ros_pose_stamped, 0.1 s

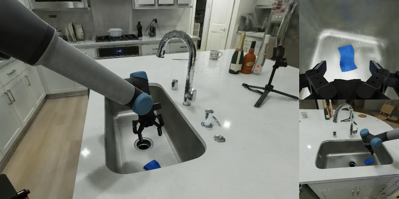R 656 -176 -28, -22 -38 -90, -87 50 0, 85. Camera 201 -511 487, 70 52 -49, 59 -81 -2
pose: {position: {x: 0.6562, y: -0.1764, z: -0.0280}, orientation: {x: 0.489, y: -0.842, z: 0.112, w: 0.197}}
gripper: {position: 0.0847}

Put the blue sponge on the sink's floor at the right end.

finished: true
